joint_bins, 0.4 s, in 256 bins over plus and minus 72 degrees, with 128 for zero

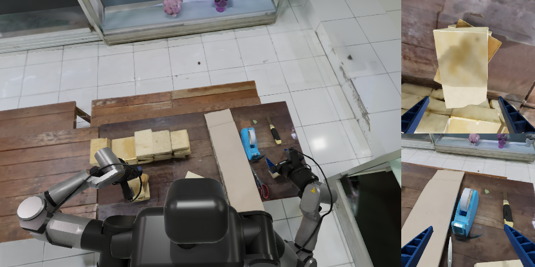R joints 17 -36 -44 -118 97 -70 49, 340 -412 245, 75 31 -58, 37 -93 -1, 101. L joints -31 86 -35 -132 -102 -80 16, 262 300 185, 0 0 -100, -34 94 0, 92. Camera 26 -42 1296, 38 -1 -92, -3 -100 0

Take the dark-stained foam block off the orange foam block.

128 128 128 128 128 128 128 255 128 122 115 134 115 135 128 231
